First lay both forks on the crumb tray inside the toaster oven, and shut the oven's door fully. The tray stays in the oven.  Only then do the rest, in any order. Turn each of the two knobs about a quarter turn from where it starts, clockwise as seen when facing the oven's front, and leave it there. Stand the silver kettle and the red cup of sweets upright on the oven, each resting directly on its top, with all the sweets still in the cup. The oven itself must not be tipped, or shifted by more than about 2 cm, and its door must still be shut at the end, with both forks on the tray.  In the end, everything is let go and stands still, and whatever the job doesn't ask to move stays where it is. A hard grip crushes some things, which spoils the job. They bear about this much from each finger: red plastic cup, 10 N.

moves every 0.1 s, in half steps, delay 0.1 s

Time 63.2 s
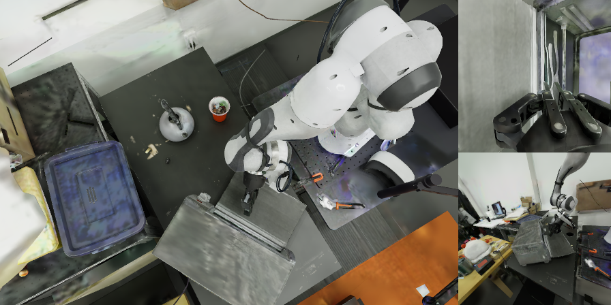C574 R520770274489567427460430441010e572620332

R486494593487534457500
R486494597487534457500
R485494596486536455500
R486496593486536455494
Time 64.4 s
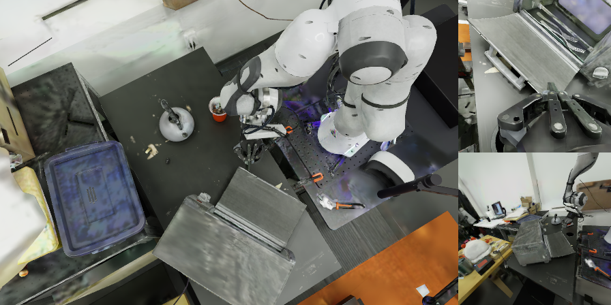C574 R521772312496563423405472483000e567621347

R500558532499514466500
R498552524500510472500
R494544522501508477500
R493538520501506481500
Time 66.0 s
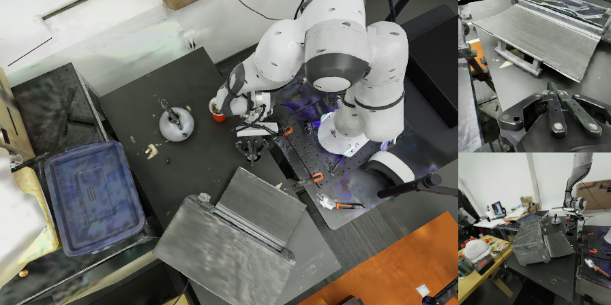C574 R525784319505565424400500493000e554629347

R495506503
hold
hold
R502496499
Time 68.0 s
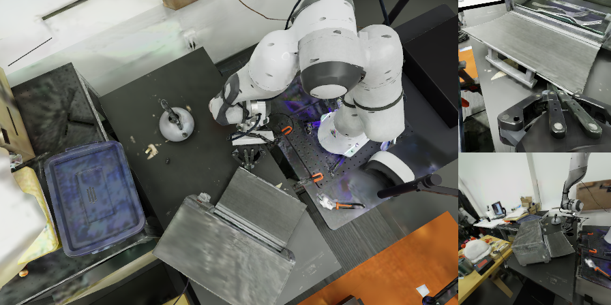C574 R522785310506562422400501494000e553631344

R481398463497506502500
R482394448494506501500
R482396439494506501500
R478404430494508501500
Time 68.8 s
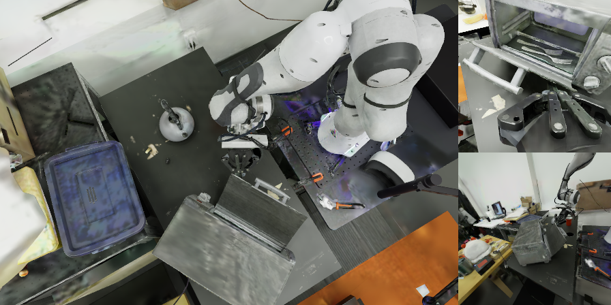C574 R513760296500557418400500500000e572619344

R457454412491510500500
R465472435496508500500
R465484442496508500500
R465492446497508499500
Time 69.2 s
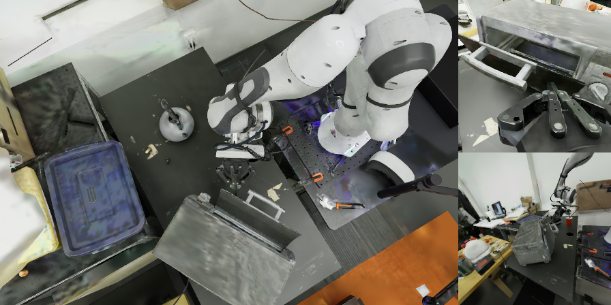C574 R508752285498553415400500503000e575618342

R469500458498508501500
R471506457500508500500
R469512458500508500500
R473516465502506499500
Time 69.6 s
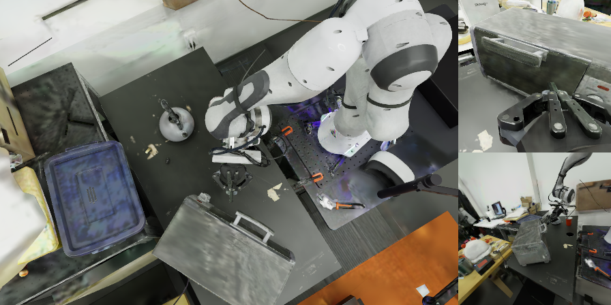C574 R505749280495550414400500505000e575618341

R474520466503506498500
R473524469504506500500
R473524469504506500500
R479524475504504500500
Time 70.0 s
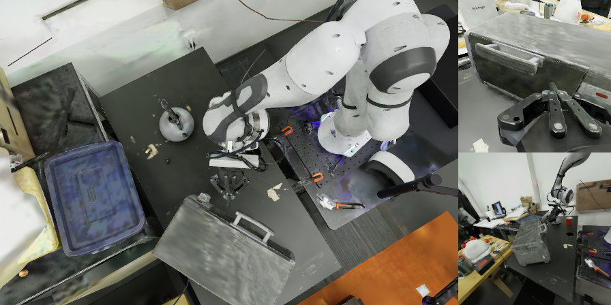C574 R503748276495549413400500506000e574618340

R479524475
R479524475504506500500
R478524473503506498500
R480524472503506498500
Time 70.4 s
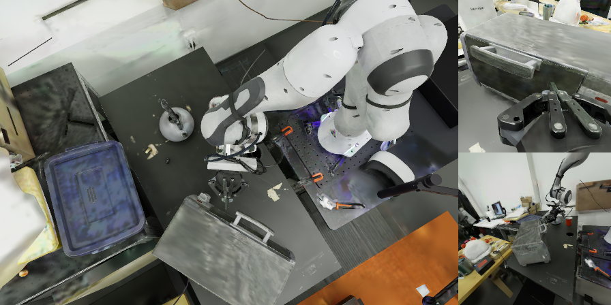C574 R502748274494549413400500507000e573619339

R483524478504504500500
R483524482504504500500
R485522486504504500500
R486522487504504500500
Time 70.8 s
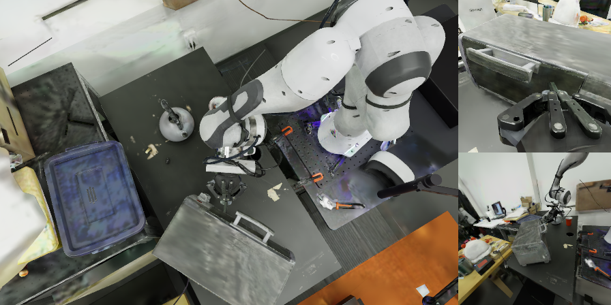C574 R501749273494548413400500507000e572619339

R489522488504504500500
R489522488504504500500
R491520489
R493516492
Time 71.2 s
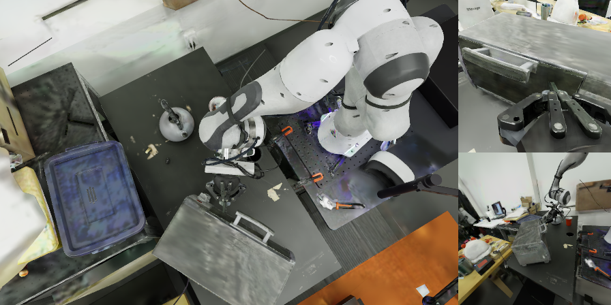C574 R500750272493549413400501508000e571620338

R496508498
R497502502
R498498504
R499496503
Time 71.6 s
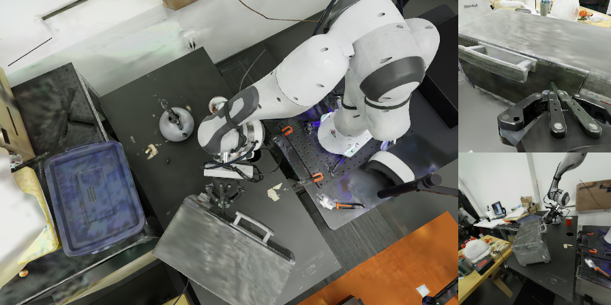C574 R499752271493550414400501509000e569621337

R502496503
R502496503
R502496503
R502496503
R502496503
R502496503
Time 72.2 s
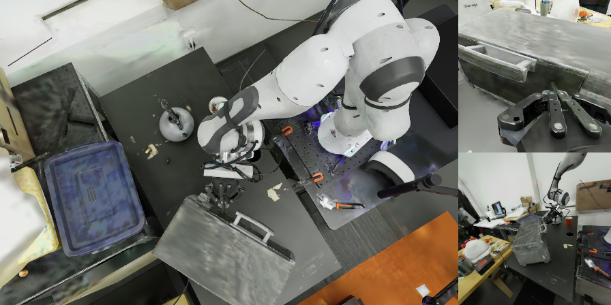C574 R499752271493550414400501508000e569621337

R502496503
R509498532499502503514
R517498562499502507505
R518498559499502505500
R511496556499500519494
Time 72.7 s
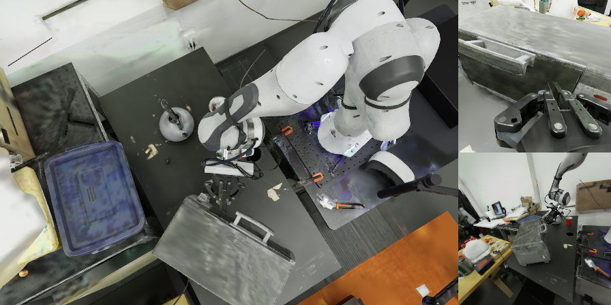C574 R499753275491551414400498510008e569620338

R507494544497498531500
R499496535496498541508
R492500530495500549508
R488500528495500551505
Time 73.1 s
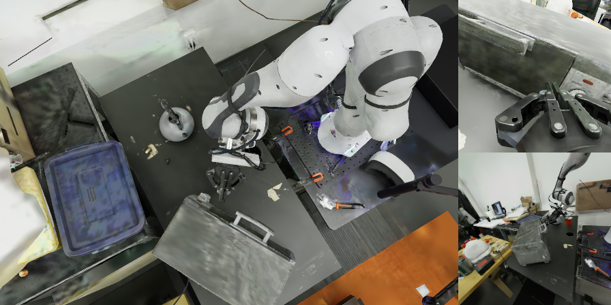C574 R498754282482550415402482510010e570620340

R484502525495500551500
R482506524495500551508
R481510523495500551508
R479514524496500550506
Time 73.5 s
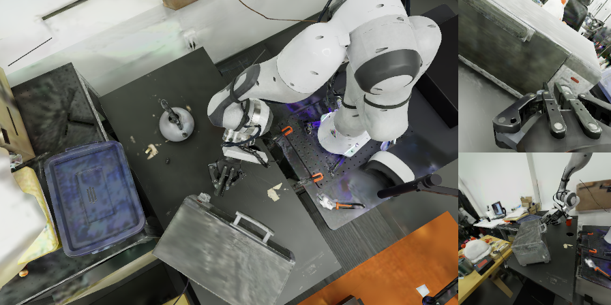C574 R495754286469543415410457511018e569620341

R477518525496500550500
R478516522495500549508
R481516520497500543508
R484516516496500537507
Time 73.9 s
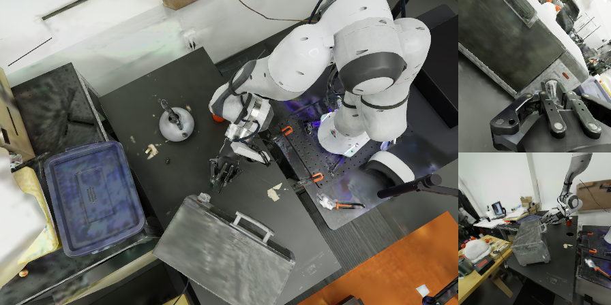C574 R491755290459534416424436511027e564623342

R490512510496498525500
R489508509496498521500
R486506508497500523500
R480506509496500525500
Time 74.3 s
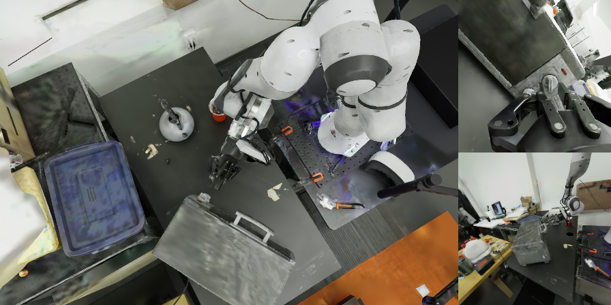C574 R490757292454528416434426511030e559626343

R480508509496500525500
R485510506495500519500
R489510504495500512500
R493508499496498505500
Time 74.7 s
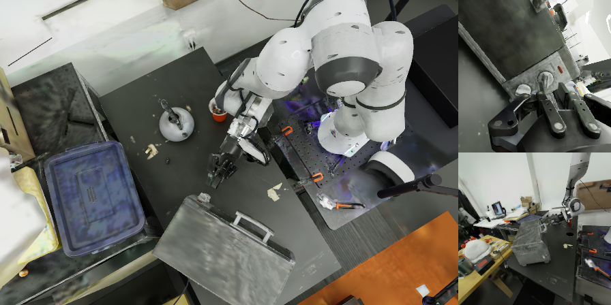C574 R488757294451523416443419511030e556628344

R494504497
R494502497
R496502498
R497504499
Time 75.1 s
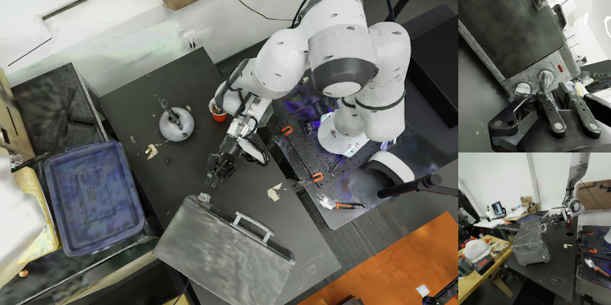C574 R488757294451522416444418512030e555629344

R500504500
hold
hold
hold
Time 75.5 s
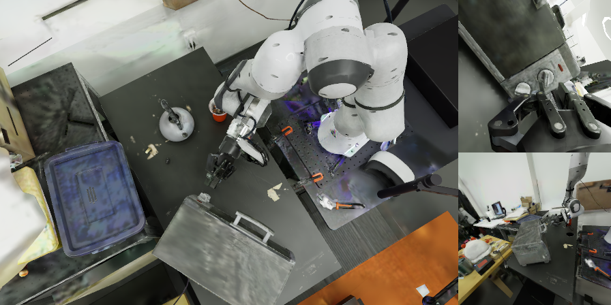C574 R487758294451521416444418513030e554630344

hold
hold
hold
hold
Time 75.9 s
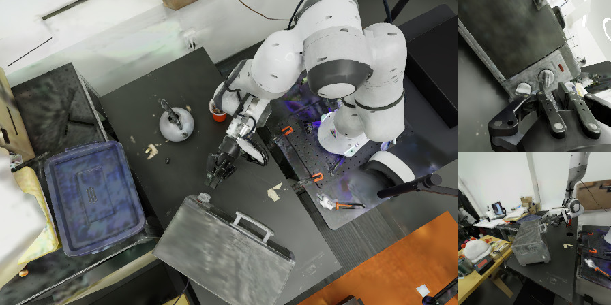C574 R487758294451521415444418512030e553630344

R492500486
R488504475
R487504473
R484508468
R483514466
R481516467
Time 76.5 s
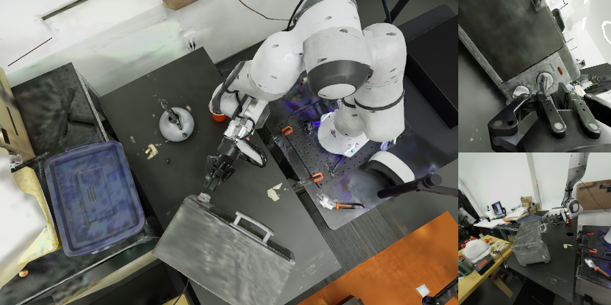C574 R486757292452519414445418512030e553630343

R485518469
R486518471
R485518474
R485518474
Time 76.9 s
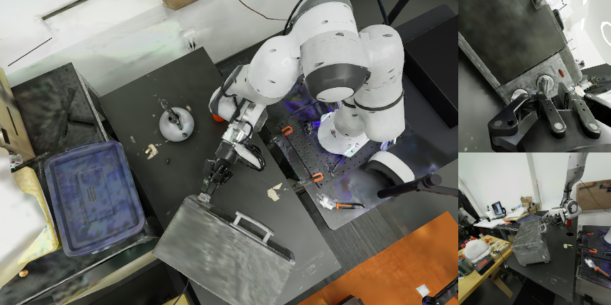C574 R485758289452519414445418513030e552631342

R485518474503504498500
R487518477505504497500
R490518483505504497500
R494516485505502497500
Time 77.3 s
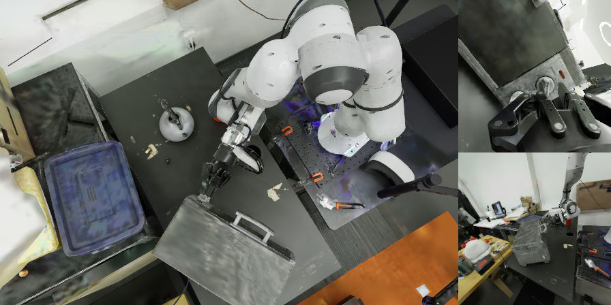C574 R483758286452518414445417514030e551632341

R493516488505502497500
R496516489505502497500
R496516489505502497500
R497514490505502497500
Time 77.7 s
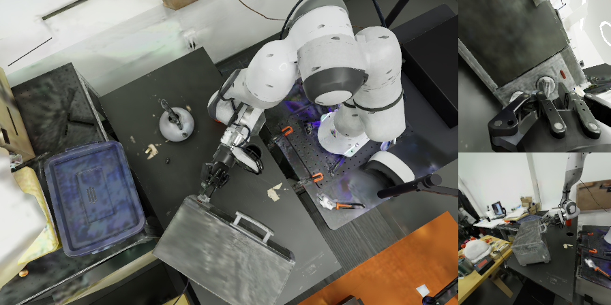C574 R483759286452518414445418513030e551632341

R498510492
R498504497
hold
hold
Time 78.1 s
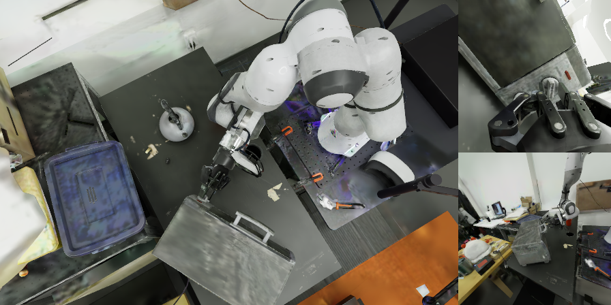C574 R483760284452521415444418512030e551633340

hold
hold
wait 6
R499498503500502500470
R499498503500502500470
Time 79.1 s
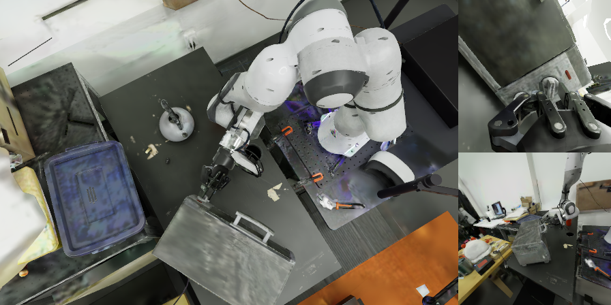C574 R483760284452521415444418512029e551633340

R501498502500500500473
R503498501500500500483
R503498501500500500491
R503498501500500500491
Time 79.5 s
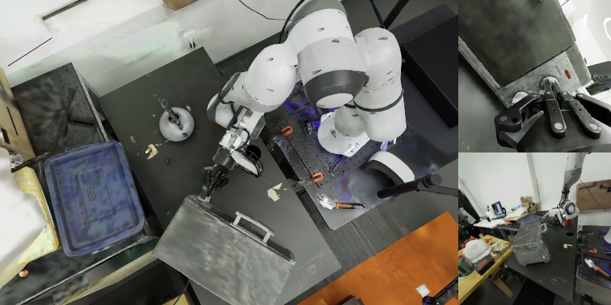C574 R482760285451521415444418512009e551633340

R503498501500500500491
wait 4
R503498501485506474491
R503498501470512448491
R503498501458518427491
R503498501454520418491
R503498501451520413491
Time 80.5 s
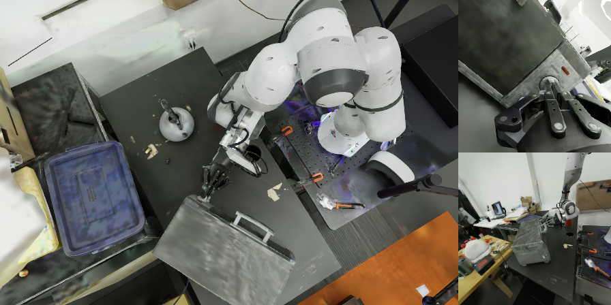C574 R482760285451521415428435526009e551633340

R503498501450520411491
R503498501449520410491
R503498501449520410491
R503498501449520410491
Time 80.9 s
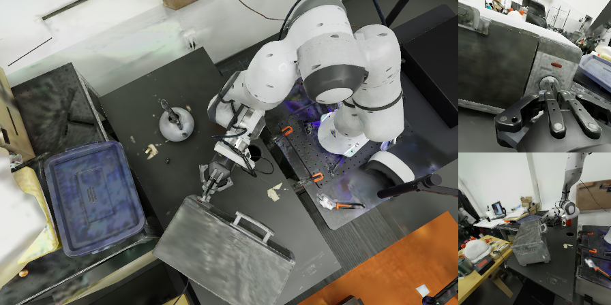C574 R482760285450520416413480546009e550633342

R503498501449520410491
R503498501449520410491
R503498501449520410491
R503498501463514436491
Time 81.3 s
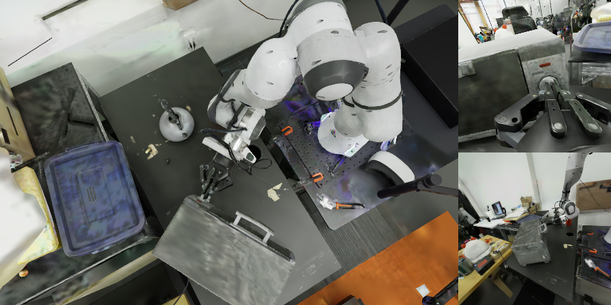C574 R482760285450521416421530554009e551632344

R503498501478506462491
R503498501489502481491
R503498501494500490491
R503498501496498493491
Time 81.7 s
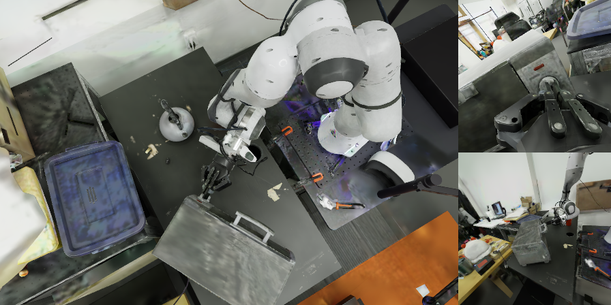C574 R482760285450521416432551553009e551632344

R503498501496498493491
hold
hold
hold
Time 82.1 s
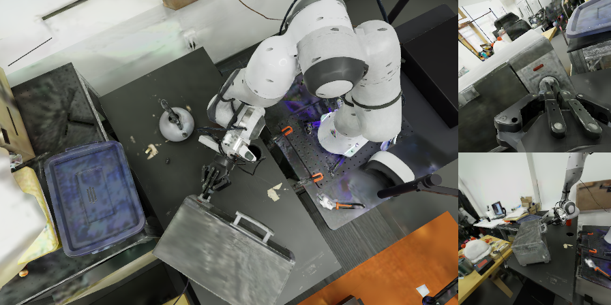C574 R482760285451521416434554552009e551632345

hold
hold
hold
hold
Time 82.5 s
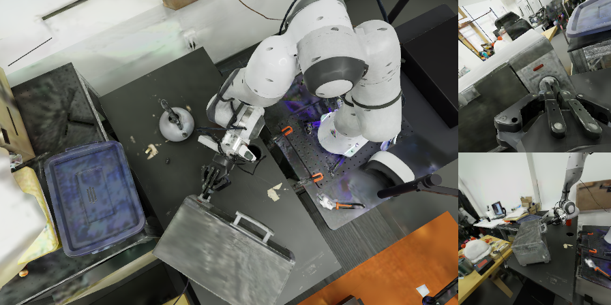C574 R482760285451521415434554552009e551632345

R503498501501500502523
R503498501501500502523
R503498501501500502522
R501498497501500502513
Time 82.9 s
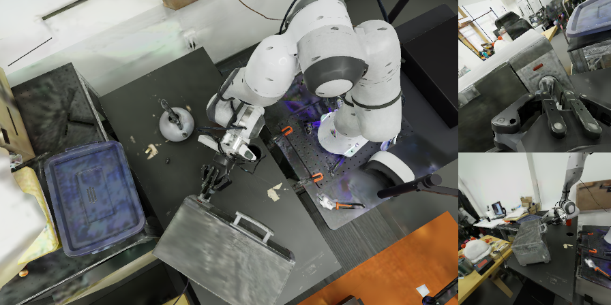C574 R482760285451521415434554552023e551632345

R501498495
R501498493
R501500493
R501500493
R501502495
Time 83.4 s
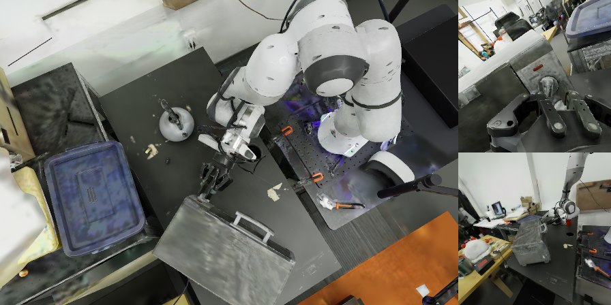C574 R482760285451521415433554552032e551632345

R500502496
hold
hold
R509498520
